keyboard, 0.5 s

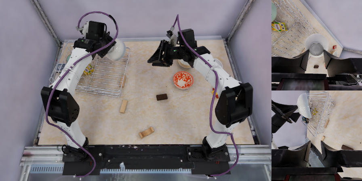R 60 717 556, -79 49 36, 57 80 17, 38. L -158 708 646, 2 67 74, 71 -53 46, 54. Camera 957, -3 88 48, 100 3 0

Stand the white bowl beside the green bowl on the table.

R> a7 r20 w10 k5 q2 j11 L> d23 r5 s19 i7 e3 l15 x40
